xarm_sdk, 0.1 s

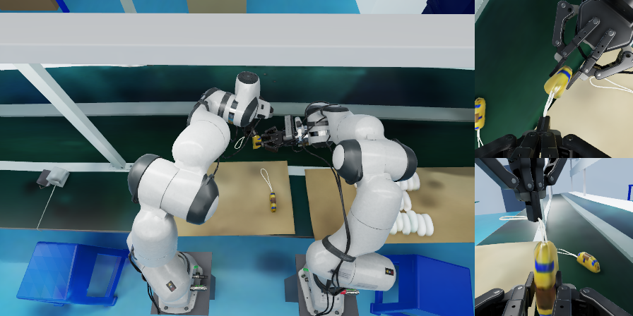R 557 -32 137, -1 98 -22, 100 -1 -9, 27. L 547 23 211, -1 0 -100, -80 -60 0, 2. Camera -98 28 1248, 45 3 -89, 2 -100 -2
right.set_servo_cartesian([556.9, -32.5, 137.5, -157.9, -76.1, 67.8])
right.set_gripper_position(254)
left.set_servo_cartesian([546.9, 23.3, 210.9, 179.8, 0.3, -53.2])
left.set_gripper_position(18)

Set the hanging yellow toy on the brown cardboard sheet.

right.set_servo_cartesian([556.3, -32.4, 137.4, -158.3, -76.1, 68.1])
right.set_gripper_position(0)
left.set_servo_cartesian([546.9, 23.3, 210.9, 179.7, 0.2, -53.1])
left.set_gripper_position(381)
